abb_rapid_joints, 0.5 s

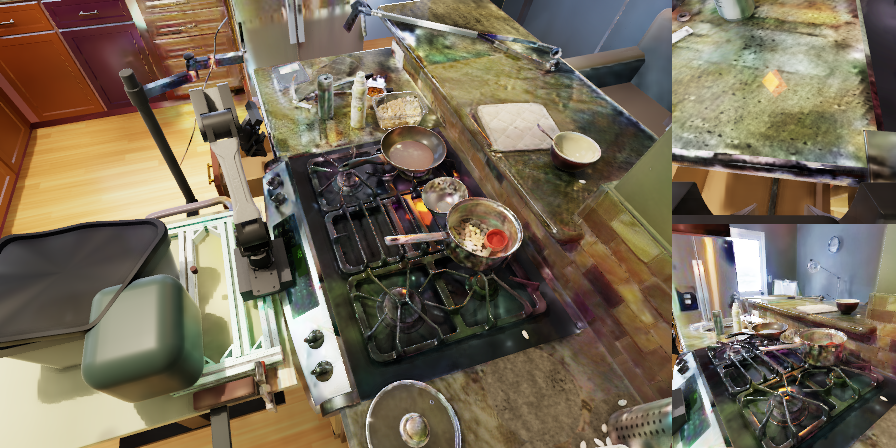R joints 94 133 92 -40 50 85, 72 461 -18, 76 15 -64, 12 -99 -9, 40. Camera 60 -525 865, 16 56 -81, 96 -28 0
MoveAbsJ [93.8,133.2,91.9,-39.6,49.9,84.8], vmax, fine, tool0;
g_MoveTo 40.2;

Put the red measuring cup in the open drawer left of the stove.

MoveAbsJ [82.8,104.1,69.8,-24.8,27.2,59.7], vmax, fine, tool0;
g_MoveTo 34.5;
